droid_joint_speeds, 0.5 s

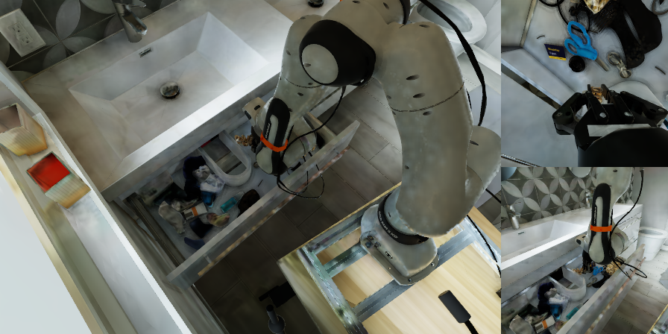R joints 16 43 3 -141 7 205 -47, 486 149 -198, 35 7 -94, -81 53 -26, 30. Camera -33 451 789, 39 -22 -89, -49 -87 0

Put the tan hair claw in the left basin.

[0.02, -0.05, -0.02, -0.03, 0.01, -0.02, 0.00, 1.00]
